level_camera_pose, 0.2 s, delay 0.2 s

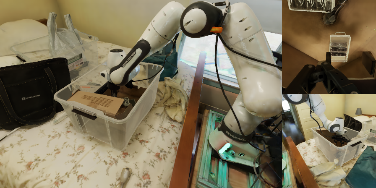R -147 639 717, -11 99 -3, 21 -1 -98, 56. Camera 716, 3 62 79, 100 -5 0
R463660429489599497521499402056

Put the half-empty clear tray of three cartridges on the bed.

R462666430493600498522500403057
